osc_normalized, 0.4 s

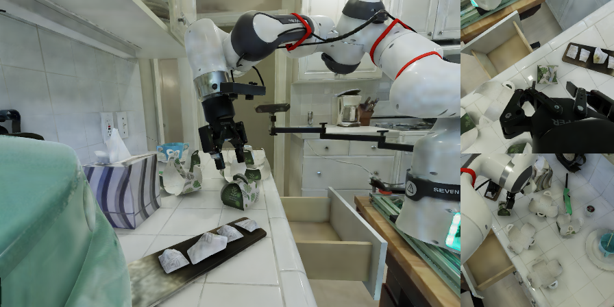R 484 23 307, -23 15 -96, 52 85 1, 79. Camera 428 550 450, 11 -97 -21, -99 -11 -2

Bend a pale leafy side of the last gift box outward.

[0.000, 0.000, 0.000, 0.000, 0.000, 0.000, -0.77]
